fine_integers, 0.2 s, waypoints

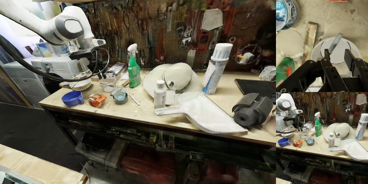R 561 -190 109, -3 -16 -99, 3 99 -16, 33. Camera 66 -585 378, 78 27 -56, 28 -96 -8
56080,-19002,10877,-486,-31060,2573,3263

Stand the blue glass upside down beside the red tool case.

54903,-20233,12349,2537,-29732,4300,3246
